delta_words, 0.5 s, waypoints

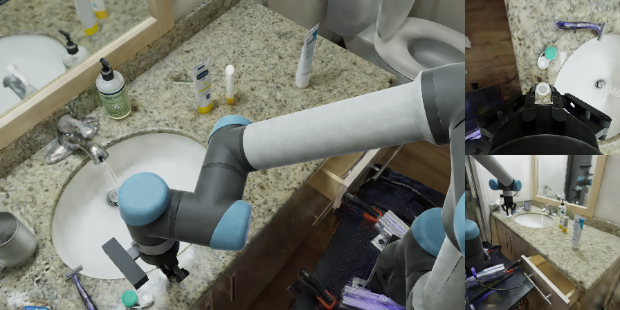R -131 857 318, 0 100 0, -69 0 72, 28. Camera 921, 0 82 57, 100 0 0

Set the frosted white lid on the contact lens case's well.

R left 14 up 4 near 23 cw 22 close 28
